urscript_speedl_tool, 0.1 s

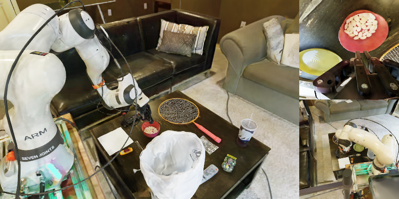R -7 789 851, 41 91 -5, 15 -2 99, 9. Camera 899, -1 59 81, 100 2 0

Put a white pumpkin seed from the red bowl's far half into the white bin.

speedl(in_tool([0.012, 0.005, 0.026, 0.03, -0.03, 0.05]), a=5)
rq_move(227)
